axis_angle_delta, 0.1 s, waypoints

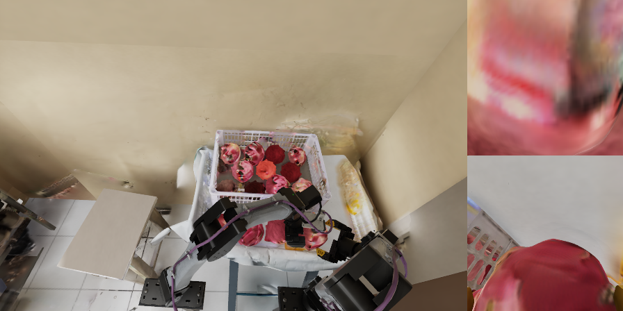R 200 -296 64, 55 45 -70, -83 35 -43, 85. L 220 -200 70, -3 -36 -93, -100 9 -1, 88. Camera -93 40 885, 62 2 -78, 5 -100 2

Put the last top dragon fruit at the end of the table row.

right position: -0.7 0.5 -1.1; rotation: 0.79 0.61 -0.11 3.5; gripper: 8.4
left position: -0.9 -1.1 -0.6; rotation: -0.89 0.25 -0.38 4.6; gripper: 8.6
